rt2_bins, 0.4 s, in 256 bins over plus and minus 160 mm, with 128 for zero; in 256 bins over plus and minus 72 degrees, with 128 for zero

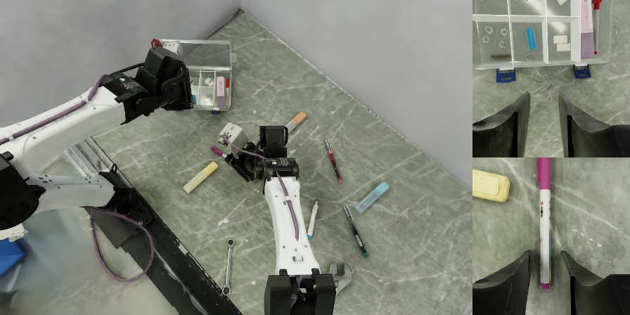R 319 149 19, -14 64 -75, 98 19 -2, 30. L 320 372 116, 56 32 -76, 67 -72 19, 30. Camera 162 4 748, 21 22 -95, 72 -69 0

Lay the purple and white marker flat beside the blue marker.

0 127 129 128 128 128 128 167 128 128 128 128 129 128 166
